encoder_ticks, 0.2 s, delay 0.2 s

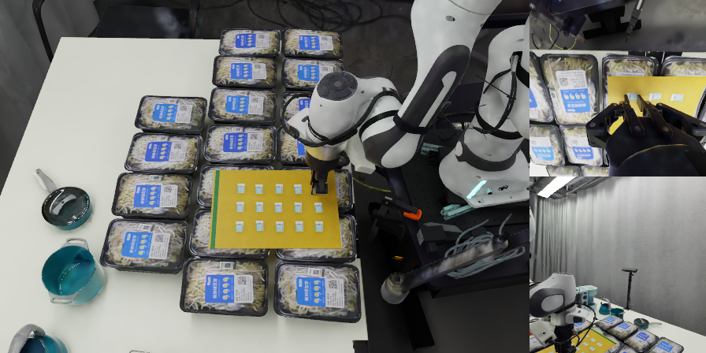R joints 3 2 8 -158 -3 162 11, 386 73 88, 2 -1 -100, -4 100 -1, 24. Camera 485 667 1036, 2 -54 -84, -100 -4 0
2080,2074,2134,247,2014,3895,2176,24

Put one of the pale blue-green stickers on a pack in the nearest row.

2075,2014,2135,236,2044,3839,2148,0
